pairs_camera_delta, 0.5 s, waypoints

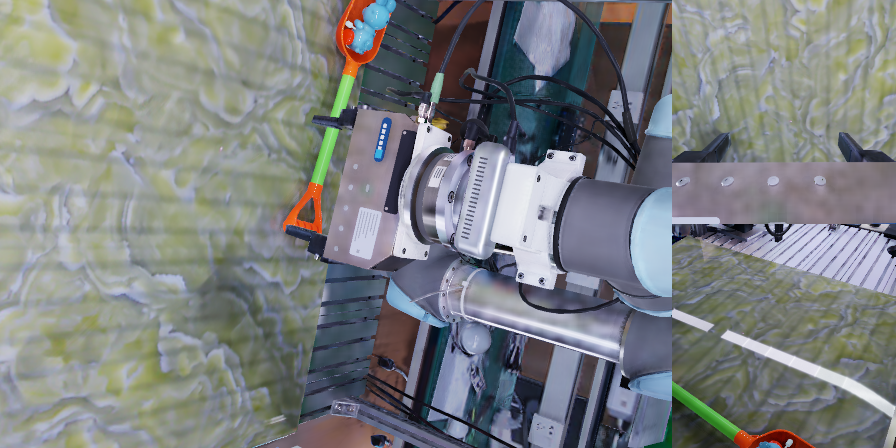R -28 -50 691, -78 -19 60, 23 -97 -1, 107. Camera 634, 79 20 -57

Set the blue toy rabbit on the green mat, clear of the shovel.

position x=+71 y=-170 z=+119 rotation rx=-36.9 ry=-10.1 rz=+27.6
